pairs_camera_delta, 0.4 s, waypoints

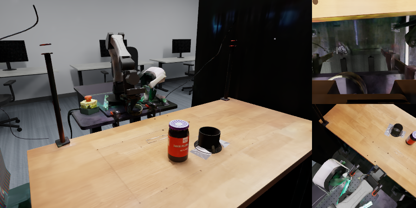R -154 29 1092, 8 98 18, -86 16 -48, 29. Camera 400, 0 -95 -33

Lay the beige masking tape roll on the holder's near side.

position x=+1 y=+2 z=-1 rotation rx=-0.2 ry=+0.4 rz=+0.0 grip=-29
